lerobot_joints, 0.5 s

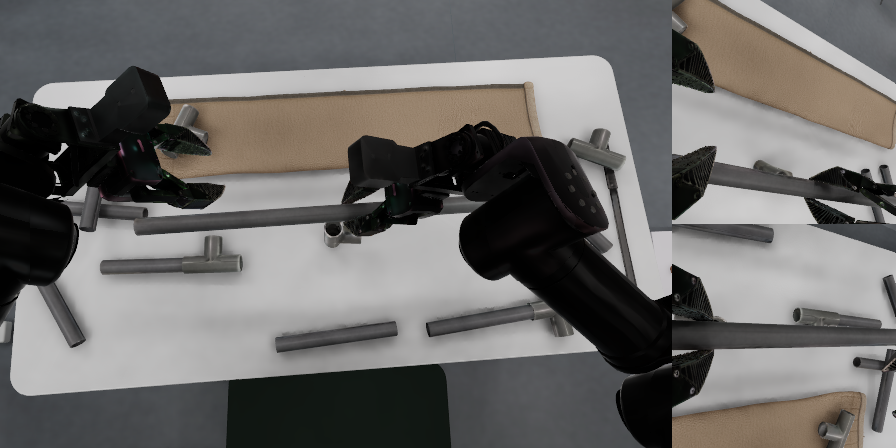R joints -56 -27 54 -96 2 49 75, 488 -2 171, -3 54 -84, 100 6 0, 27. L joints -55 48 -41 -102 12 61 -69, 536 194 229, 21 -52 -83, -92 -39 1, 52. Camera 318 39 842, 22 -3 -97, -2 -100 3
{"right_j1.pos": -56.1, "right_j2.pos": -26.8, "right_j3.pos": 53.7, "right_j4.pos": -95.9, "right_j5.pos": 2.2, "right_j6.pos": 49.5, "right_j7.pos": 75.4, "right_grip.pos": 28, "left_j1.pos": -55.3, "left_j2.pos": 48.5, "left_j3.pos": -41.2, "left_j4.pos": -102.2, "left_j5.pos": 12.3, "left_j6.pos": 61.3, "left_j7.pos": -68.7, "left_grip.pos": 55}

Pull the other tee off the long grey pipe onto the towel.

{"right_j1.pos": -56.1, "right_j2.pos": -26.8, "right_j3.pos": 53.7, "right_j4.pos": -95.9, "right_j5.pos": 2.2, "right_j6.pos": 49.5, "right_j7.pos": 75.4, "right_grip.pos": 0, "left_j1.pos": -57.2, "left_j2.pos": 46.2, "left_j3.pos": -47.3, "left_j4.pos": -108.8, "left_j5.pos": 10.6, "left_j6.pos": 59.3, "left_j7.pos": -72.7, "left_grip.pos": 56}
